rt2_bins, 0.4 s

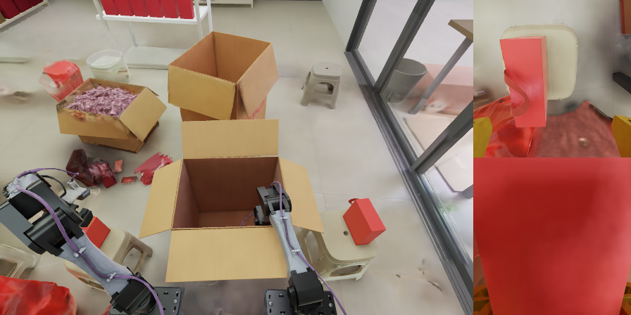R 322 -139 -376, -6 12 -99, 92 39 -1, 56. L 241 543 49, 7 -1 -100, -23 -97 0, 92. Camera -104 -51 815, 64 2 -77, 2 -100 -1

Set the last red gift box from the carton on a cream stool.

0 128 128 128 128 128 128 116 129 118 140 127 124 128 0
